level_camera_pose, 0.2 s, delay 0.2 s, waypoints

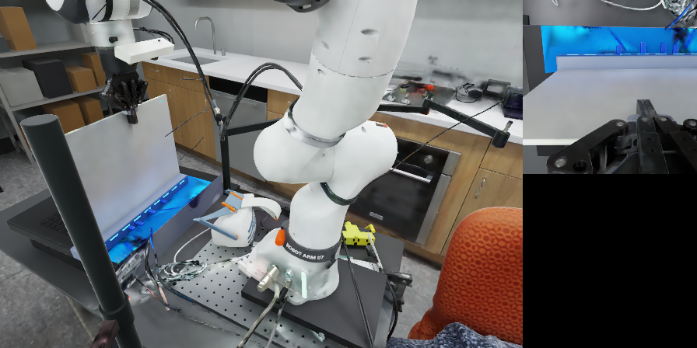R -319 269 695, 2 100 -1, -40 -1 -91, 1. Camera 634, 0 53 85, 100 0 0
R420567424502600499460499409001

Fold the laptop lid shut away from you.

R402571432494600502463500407000
